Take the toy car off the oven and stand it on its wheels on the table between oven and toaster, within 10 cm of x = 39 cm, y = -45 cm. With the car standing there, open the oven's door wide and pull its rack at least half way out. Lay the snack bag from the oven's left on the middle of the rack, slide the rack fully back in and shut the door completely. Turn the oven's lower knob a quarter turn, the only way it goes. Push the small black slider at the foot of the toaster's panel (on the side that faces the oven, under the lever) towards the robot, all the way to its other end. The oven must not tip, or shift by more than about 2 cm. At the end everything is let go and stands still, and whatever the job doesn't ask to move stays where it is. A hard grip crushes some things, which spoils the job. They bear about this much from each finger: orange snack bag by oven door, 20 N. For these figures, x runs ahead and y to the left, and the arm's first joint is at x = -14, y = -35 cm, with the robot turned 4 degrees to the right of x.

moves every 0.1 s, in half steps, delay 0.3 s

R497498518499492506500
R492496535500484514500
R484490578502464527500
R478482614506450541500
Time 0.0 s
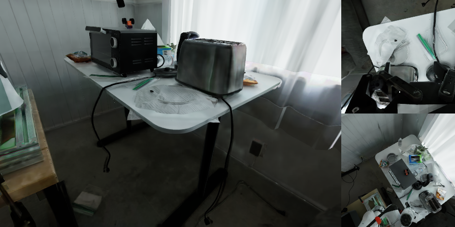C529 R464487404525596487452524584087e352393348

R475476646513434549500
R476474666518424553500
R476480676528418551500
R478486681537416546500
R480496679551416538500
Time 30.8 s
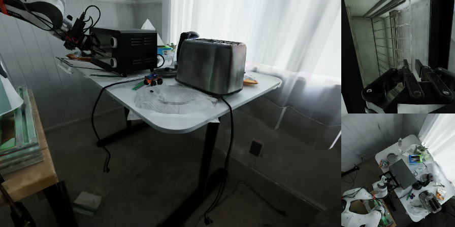C529 R410537486566557550454582466020e301457395

R502500500498500500480
R502500500498500500480
R500500500498500500482
R498504500498498502490
R498504500498498502490
R498504500498498502490
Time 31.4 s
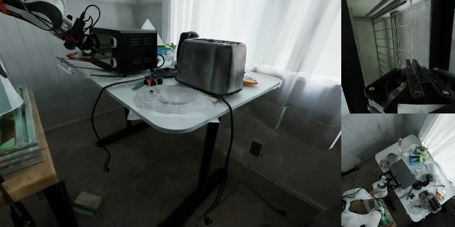C529 R410536486566557549455582466009e301457395

R498504500
R498504500
R498504500
R498504500
R498504500
R498504500
R498504500
R498504500
R498504500
R498504500
R498504500
R498504500
R498504500
R498504500
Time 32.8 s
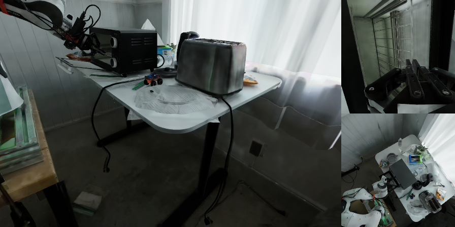C529 R410536486565557549454582465009e301456394

R498504500
R498504500
R498504500
R486504488
R471504475
R450504456
R431504439e476440405
R416504426e478422383
R413504424
R431504439
R440504446
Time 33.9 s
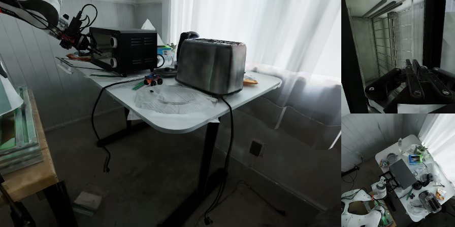C529 R406536482565558550455582464009e300454390

R450504456
R456504461504504503490
R459504465504506503490
R464504470504506503490
R468504473504506503490
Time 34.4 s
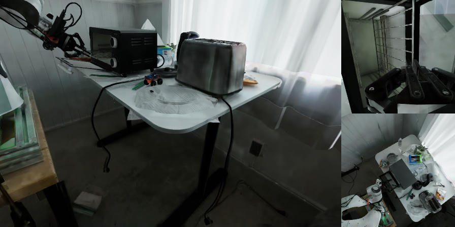C529 R395536473565557550456582463009e298444374

R471504475504504503490
R471504475504504503490
R471504477504504503490
R471504475504504503490
R473504478504504503490
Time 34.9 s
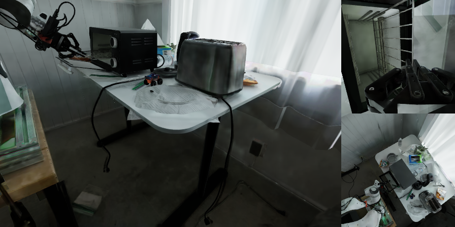C529 R391536469565557550456582463009e299438369

R478504482504504503490
R482504485504504503490
R486504488504504503490
R485504490504504503490
R487504490504504503490
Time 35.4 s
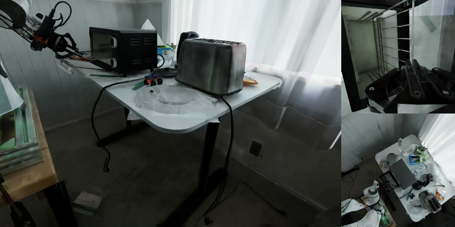C529 R389536467565557549456582463009e300435365

R487504490504504503490
R487504490504504503490
R487504490504504503490
R487504490504504503490
R487504490504504503490
R487504490504504503490
R487504490504504503490
R487504490504504503490
R487504490504504503514
R487504490504504503514
R487504490504504503514
R487504490506504503513
R495496493506506501500
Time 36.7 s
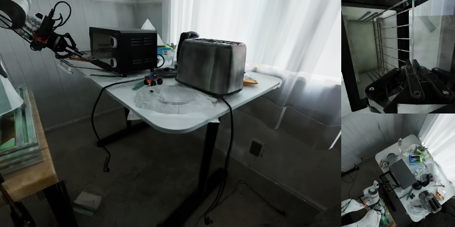C529 R389536467565557549456582463010e301434365

R499492496506504499500
R501492496506504499500
R500494498504504499500
R502492498
R506492499
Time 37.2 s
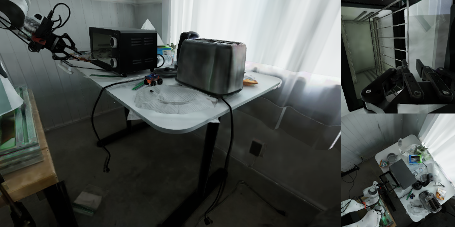C529 R387538466564559549454581463023e301433365

R512494500e496506497
R514494500
R499482492
R482470483
R452438498496486497519
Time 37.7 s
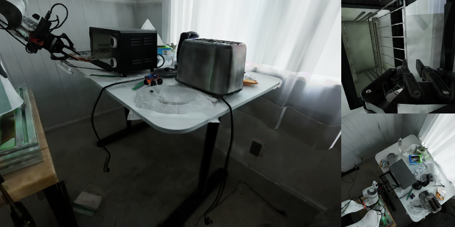C529 R386537465564559549453581465023e303430362

R429410513492472501519
R424396543486460502540e597378450
R431396564482452501534e599384485
R452420563482458501535
R466436561484466501526
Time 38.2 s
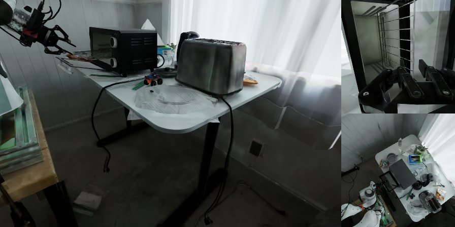C529 R378525468561556556460583461044e308422355

R477464545488478502517
R482480527492484501508
R487490516496490499500
R494490513498492498500
R496488512498494498500
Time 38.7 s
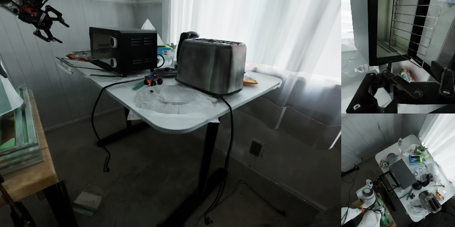C529 R371515476550561561467579448079e320409353

R496488514498494498500
R498488512e497502504
R499492508e497502504
R499498504
hold
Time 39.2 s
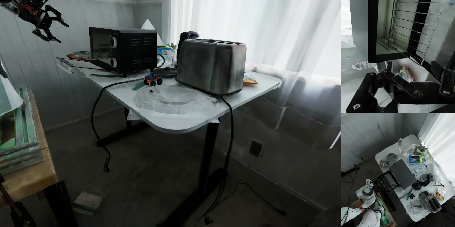C529 R371514477549561562469579446079e321408353

hold
hold
hold
R505504497
R505504497
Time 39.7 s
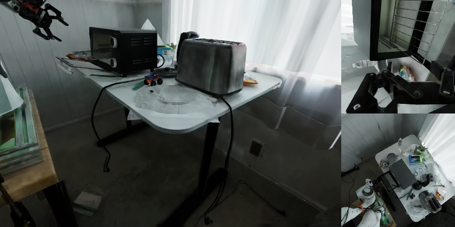C529 R370513478548562562470578446079e321408354

R505502497
hold
hold
hold
hold
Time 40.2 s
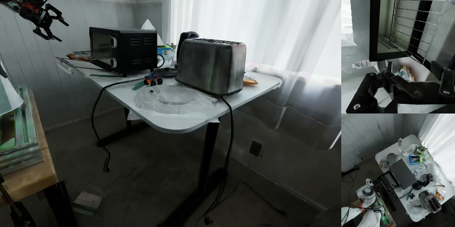C529 R371513477548562562469578446079e321408354

R496500501e494506499
R489498504500496500500e506494501
R476496508498492500500e526478504
R463494516494488501500e553458512
R447490526491482503500e588438522
R440486535490480502500e622418535
R441486543490476502500e656406553
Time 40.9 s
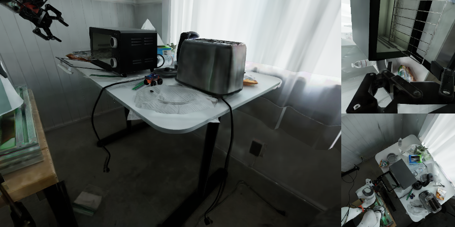C529 R369514478547563562471578444079e324406354

R443492554489476504500e683406575
R448500563489474504500e701414598
R456510574491476507500e714432621
R463524583493476507500e719454638
R470540590495478505500e715480653
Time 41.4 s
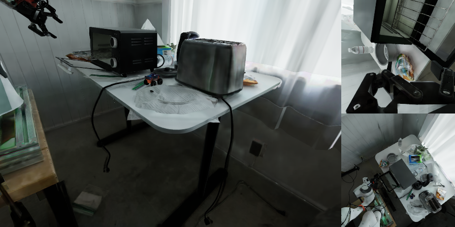C529 R361510483540564565481576438079e337398358

R475558595497480504500e707508666
R479578598498482502500e689534673
R481596596500482502500e669558674
R481604594502484500500e648576667
R482610586502486500500e623588657
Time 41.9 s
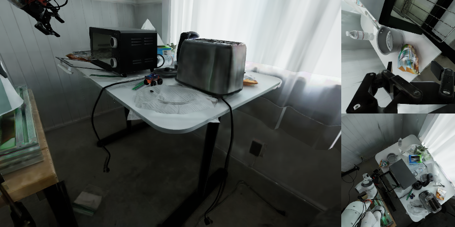C529 R357512498531565569493574433079e368392378

R480610576504488499500e599592641
R478602563504490499500e574590621
R477586553504492499500e553578599
R479564541504496499500e533562574
R483542532506496499500e517542549
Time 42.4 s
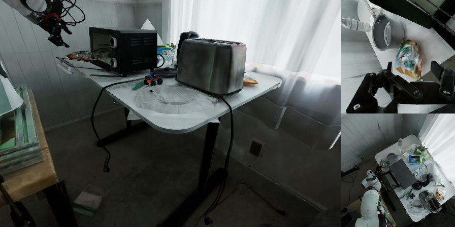C529 R357528510527565571501574433079e388401399

R486524522507498497500
R489514519507498497500
R492510515507498497500
R492508513507498497500
R494510513507498497500
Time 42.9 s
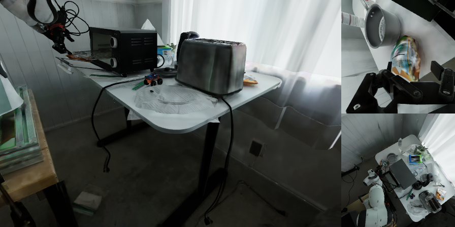C529 R355535513525565571501574432079e394408408

R494510511
R493510507
R495506503
hold
hold
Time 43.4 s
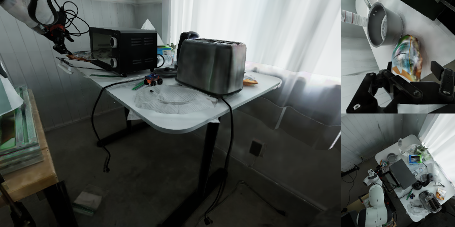C529 R355536514526563573504575434079e394409410

R502496500
R502496498
hold
hold
hold
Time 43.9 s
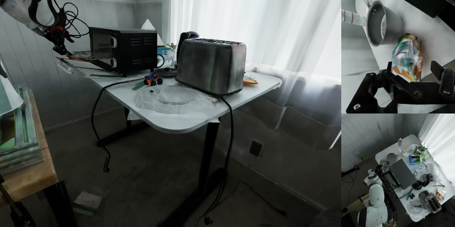C529 R354536515526563573503576435079e394410411

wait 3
R507508509
R511520522
R518536537
R517548547
R511554548
R505554545
R502548541
R500542536496498499500
R499536532
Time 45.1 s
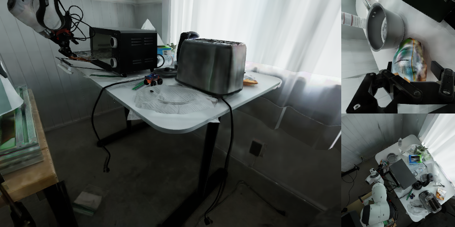C529 R359540520526562574502576435079e396414414

R498532528497496495500
R496526524497496495500
R497524522497496495500
R497524522497496495500
R499526522
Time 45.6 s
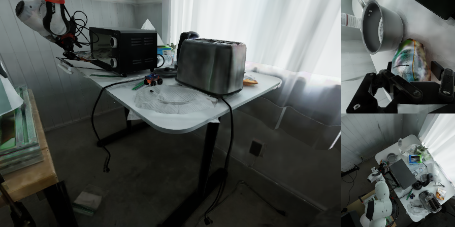C529 R360545525526563573501576435079e399420418

R499524520
R498522516
R496518512
R494516509
R493514507
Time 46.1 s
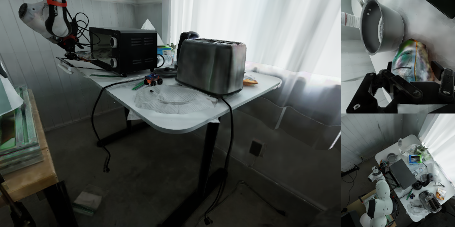C529 R361547527526563573501576435079e399422420

R495512505
R497510504
R500506502
hold
hold
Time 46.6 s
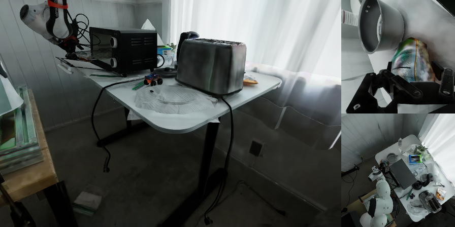C529 R360548528525563573503575434079e399423421

hold
hold
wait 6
R500496498500500500485
R500496498500500500485
R500496498500500500488
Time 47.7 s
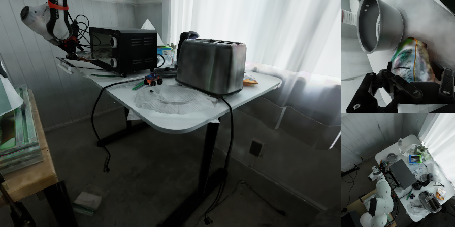C529 R360549528525563573504575434079e399424422

hold
R501502496
R501502496
R501502496
R501502496
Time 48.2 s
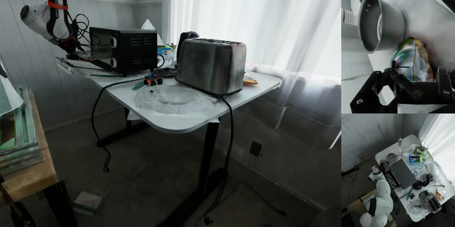C529 R360548529525563573504575434065e399424421

R501502496
R501502496
R501502496
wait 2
R501490496
R501478496
R499468496
R499458496
R498462498
R498468498
R500478498
R500486498
R500490500
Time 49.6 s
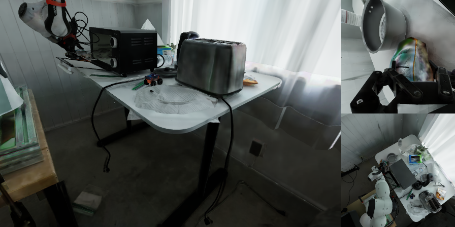C529 R360545528526563573504575434065e398422420

R500490500
R500490502
R502490502
R500494502
hold
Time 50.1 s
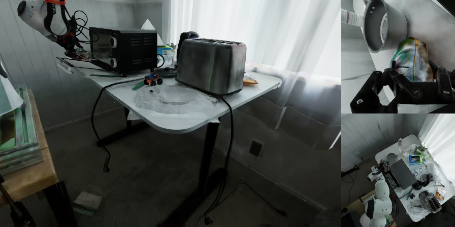C529 R359544528526563573504575434065e398421419

hold
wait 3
R497484495
R491466493
R486440486
R485420481
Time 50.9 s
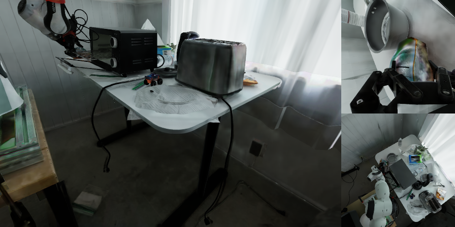C529 R359543528525564573504575434065e398419418

R490408472502502498500
R498406463
R517418444502508498500
R534430428503512496500
R551450417503516496500
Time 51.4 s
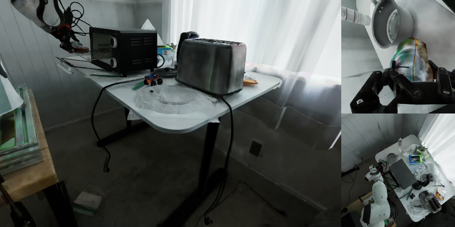C529 R355531525525564572502574433065e395412412

R561464410502520498500
R549476431504518501500
R551478431504518501500
R551478431506520501500
R541480446506516501500
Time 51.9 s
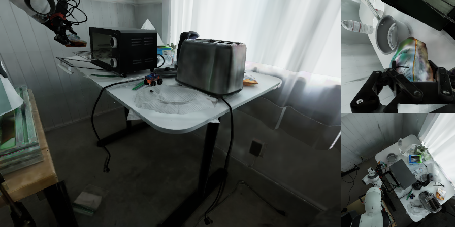C529 R361524514530565570499574432065e390402401

R547478443506518501500
R552478439506518501500
R542478452506516501500
R550478449508516501500
R557478446508518501500
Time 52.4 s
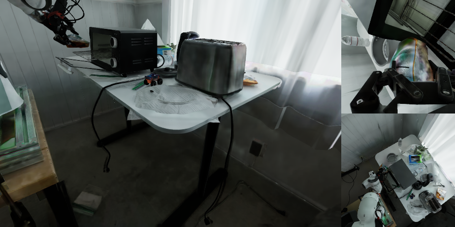C529 R370523502537565566492573432065e383396391

R547480457508516501500
R556482454506516501500
R562482453506518501500
R552482464506514501500
R561482461506516501500
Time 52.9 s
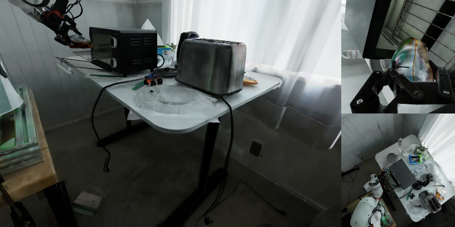C529 R378522493543565563487573433065e377392383

R565482458506518501500
R552484468506514501500
R558486465506516501500
R560486465508516501500
R549488473508512501500
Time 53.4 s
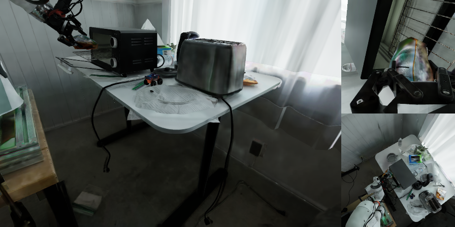C529 R390522483549565558481573435065e371391377

R549492481506510501500
R548494493506506501500
R542496501506504503500
R539500508506502503500
R534504513506500503500
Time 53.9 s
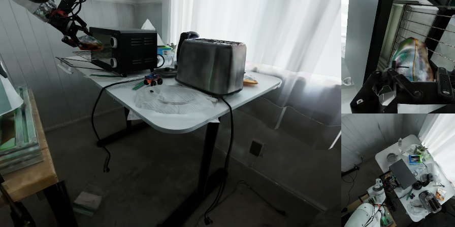C529 R399522477554564554476574437065e368390374

R528506517506498503500
R523510520505498505500
R519510523505498505500
R512514524505498505500
R510516528505498505500
